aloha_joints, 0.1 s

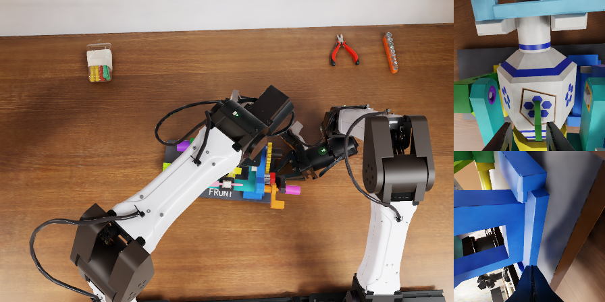R joints 0 135 78 -70 -63 -34, 305 -101 31, -26 89 -36, 0 -38 -93, 0. L joints -44 108 99 -71 -17 -32, 323 12 174, 31 10 -94, -16 -98 -15, 26. Camera 33 35 906, 36 -2 -93, -4 -100 1
[-0.776, 1.886, 1.735, -1.234, -0.301, -0.554, 0.27, 0.001, 2.351, 1.369, -1.223, -1.093, -0.594, 0.00]

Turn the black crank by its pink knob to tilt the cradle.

[-0.793, 1.848, 1.779, -1.234, -0.326, -0.567, 0.28, 0.001, 2.351, 1.369, -1.223, -1.093, -0.594, 0.00]
